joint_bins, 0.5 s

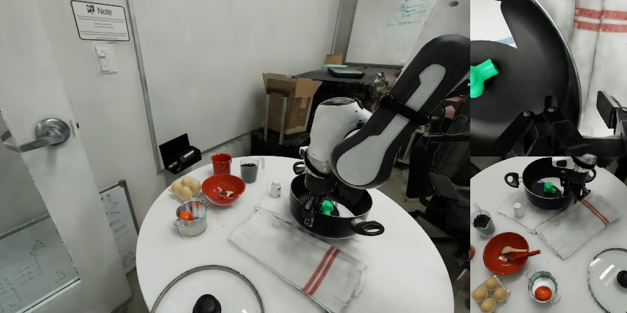R joints 8 41 -9 -120 6 162 -2, 565 -27 80, 0 -6 -100, 5 100 -6, 41. Camera 454 509 533, 51 -73 -46, -81 -58 1

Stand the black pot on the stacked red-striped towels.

128 128 128 128 128 128 127 0
